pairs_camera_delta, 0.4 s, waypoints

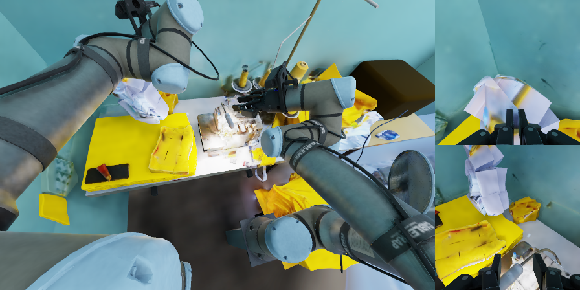R 76 -151 574, -78 -9 62, 47 -75 48, 42. L -297 -285 523, -77 -5 64, 52 -62 58, 9. Camera 740, 10 -49 -86

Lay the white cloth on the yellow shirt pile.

R: position x=+0 y=+0 z=+0 grip=-1 | L: position x=-14 y=+10 z=-2 rotation rx=+0.1 ry=+0.0 rz=+0.1 grip=-9
